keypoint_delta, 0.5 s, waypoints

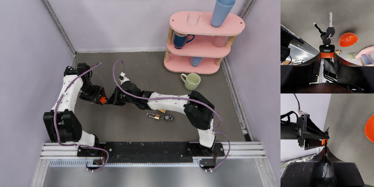R -200 776 391, -84 42 35, 52 82 25, 7. L -243 786 403, 14 99 1, 35 -6 93, 42. Camera 949, -3 87 49, 100 4 0

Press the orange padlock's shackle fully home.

R509497498505506506495498490 L502505501482504460512498539
